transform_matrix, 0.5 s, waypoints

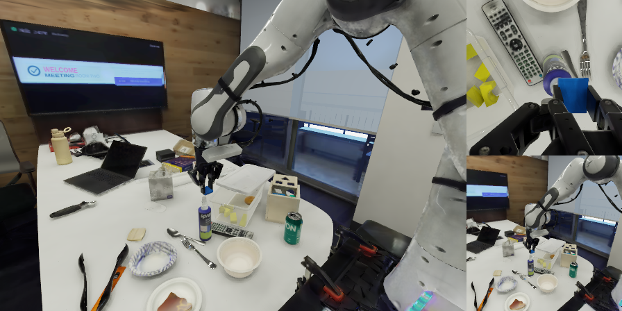R 603 137 239, -1 0 -100, -1 100 0, 30. Camera 43 505 609, 71 -62 -34, -65 -76 3
matrix: -1.000 -0.013 -0.006 0.603 -0.013 1.000 -0.005 0.137 0.007 -0.005 -1.000 0.239; gripper: 0.030

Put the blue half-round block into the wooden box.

matrix: -0.996 0.084 0.000 0.570 0.084 0.996 -0.002 -0.071 -0.001 -0.002 -1.000 0.248; gripper: 0.000
